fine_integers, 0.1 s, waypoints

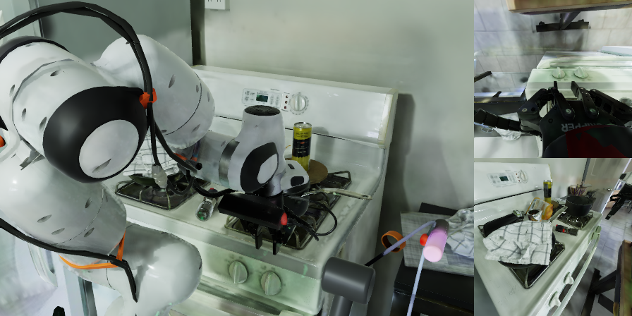R 335 -110 53, 14 0 -99, 6 100 1, 40. Camera -484 -442 656, 82 41 -40, 44 -90 -1
33541,-10985,5307,936,29949,111,4023

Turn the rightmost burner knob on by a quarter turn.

33729,-11097,-451,825,29841,-103,4011
